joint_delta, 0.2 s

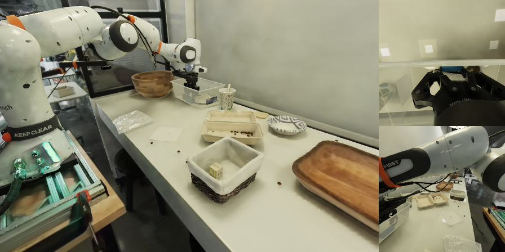R joints 16 77 -17 -38 19 107 14, 754 144 21, -12 2 -99, 17 99 0, 59. Camera 19 -688 405, 58 68 -46, 74 -67 -5

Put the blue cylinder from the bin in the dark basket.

R498507498515506487499460
